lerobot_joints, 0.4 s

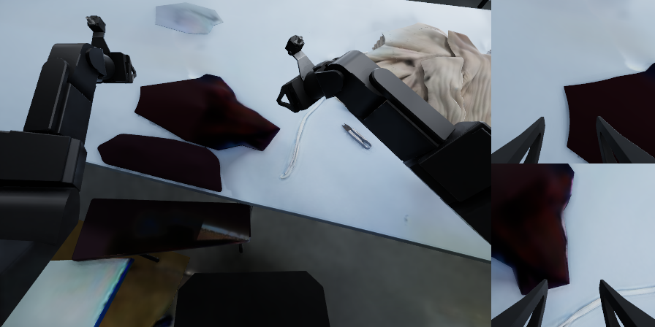R joints -41 26 45 -89 -45 1 61, 648 -90 124, 50 42 -76, 65 -76 1, 54. L joints 39 -24 -9 63 25 -4 -57, 754 356 115, 70 -1 -71, -1 -100 1, 55. Torso joints 60. Base. Camera 220 27 507, 51 -1 -86, -2 -100 0
{"right_j1.pos": -41.0, "right_j2.pos": 26.4, "right_j3.pos": 45.1, "right_j4.pos": -88.9, "right_j5.pos": -45.4, "right_j6.pos": 1.2, "right_j7.pos": 61.3, "right_grip.pos": 54, "left_j1.pos": 39.5, "left_j2.pos": -23.5, "left_j3.pos": -8.9, "left_j4.pos": 62.9, "left_j5.pos": 25.3, "left_j6.pos": -3.7, "left_j7.pos": -56.5, "left_grip.pos": 55, "t1.pos": 60.0, "forward.pos": 0.0, "left.pos": 0.0, "turn_left.pos": 0.0}

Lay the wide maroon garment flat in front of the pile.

{"right_j1.pos": -39.5, "right_j2.pos": 26.3, "right_j3.pos": 45.2, "right_j4.pos": -86.9, "right_j5.pos": -44.9, "right_j6.pos": 4.1, "right_j7.pos": 60.8, "right_grip.pos": 56, "left_j1.pos": 39.4, "left_j2.pos": -23.5, "left_j3.pos": -9.2, "left_j4.pos": 60.0, "left_j5.pos": 25.3, "left_j6.pos": -5.1, "left_j7.pos": -53.8, "left_grip.pos": 56, "t1.pos": 60.0, "forward.pos": 0.1, "left.pos": 0.0, "turn_left.pos": 0.0}
